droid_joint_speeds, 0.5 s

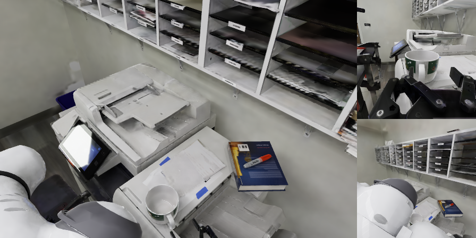R joints -89 65 27 -98 27 90 27, 345 -248 76, 33 94 -5, 94 -33 3, 77. Camera 46 -489 864, 57 49 -65, 65 -76 0

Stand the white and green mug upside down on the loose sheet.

[-0.01, 0.03, 0.00, 0.01, 0.00, -0.01, -0.01, 0.13]
